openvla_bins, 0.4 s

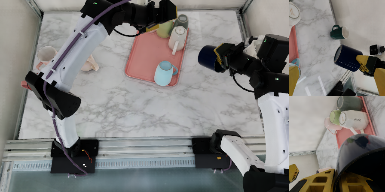R 259 -161 630, -45 -53 72, 44 56 70, 5. L 71 -251 594, 83 -7 56, 56 2 -83, 88. Camera 810, 0 -32 -95

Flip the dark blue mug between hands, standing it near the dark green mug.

204 152 176 61 201 112 0 137 158 163 161 83 174 240
